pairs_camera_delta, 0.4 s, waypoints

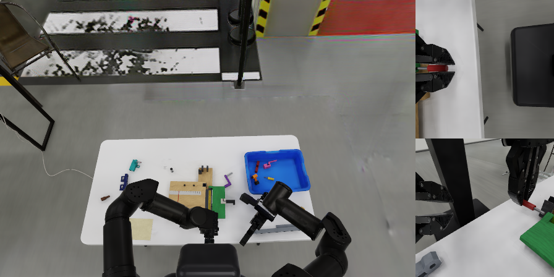R 169 485 1186, -48 84 27, 44 -4 90, 20. L 7 457 1236, 0 47 88, -100 -4 2, 12. Camera 1339, -2 -49 -87

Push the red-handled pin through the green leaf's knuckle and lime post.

R: position x=+0 y=+0 z=+0 grip=+1 | L: position x=+0 y=-6 z=+4 grip=-12
